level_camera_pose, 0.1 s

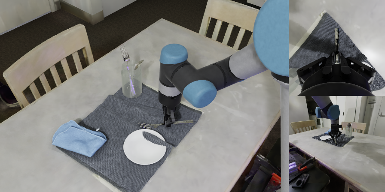R 81 778 653, 0 100 0, 16 0 -99, 16. Camera 803, 0 71 71, 100 0 0
R520695413500600500516500401016

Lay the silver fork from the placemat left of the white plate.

R520694413500600500516500401000
